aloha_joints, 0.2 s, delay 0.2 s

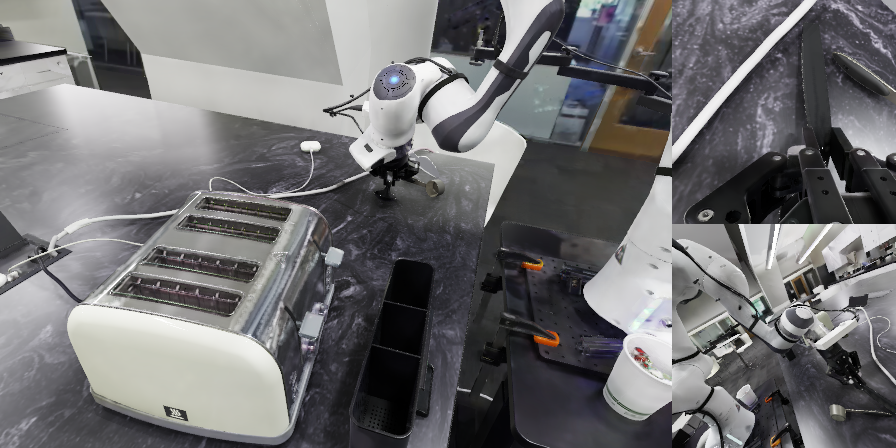R joints -3 16 -10 -135 -63 145 -54, 492 -201 32, 4 -58 -81, -100 -8 0, 17. Camera 383 631 464, 23 -79 -57, -95 -30 4
[-0.050, 0.286, -0.182, -2.350, -1.096, 2.523, -0.937, 0.19]

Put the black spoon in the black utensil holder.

[-0.047, 0.249, -0.183, -2.360, -1.063, 2.512, -0.977, 0.00]
